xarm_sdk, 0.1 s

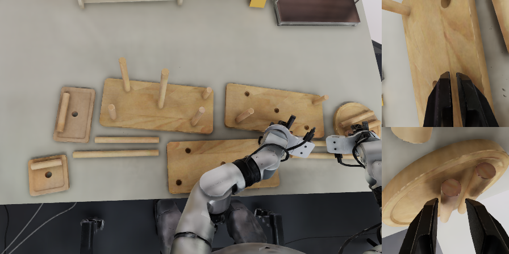R 341 -404 32, 53 -44 -73, 85 33 42, 25. L 351 -172 26, 54 -52 -66, -68 20 -71, 4. Camera 146 204 704, 26 -15 -95, 0 -99 16
right.set_servo_cartesian([340.9, -404.4, 31.6, 150.3, 32.9, 93.9])
right.set_gripper_position(263)
left.set_servo_cartesian([350.5, -171.9, 26.2, -133.0, -14.2, -121.2])
left.set_gripper_position(46)

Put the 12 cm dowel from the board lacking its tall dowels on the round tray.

right.set_servo_cartesian([341.2, -401.9, 33.4, 150.7, 32.8, 94.5])
right.set_gripper_position(308)
left.set_servo_cartesian([351.5, -172.7, 29.2, -132.3, -14.3, -121.5])
left.set_gripper_position(204)
